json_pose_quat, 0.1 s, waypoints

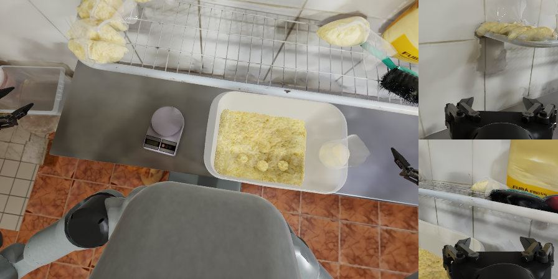R 307 -567 409, 85 47 -26, 50 -87 5, 89. L 287 571 387, 83 -47 -30, -48 -88 3, 89. Camera 124 -33 963, 20 3 -98, 15 -99 0
{"right": {"position": [0.307, -0.567, 0.409], "rotation": [0.139, -0.763, -0.217, -0.593], "gripper": 0.089}, "left": {"position": [0.287, 0.571, 0.387], "rotation": [0.159, 0.782, -0.193, 0.570], "gripper": 0.089}}

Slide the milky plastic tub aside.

{"right": {"position": [0.290, -0.562, 0.400], "gripper": 0.051}}
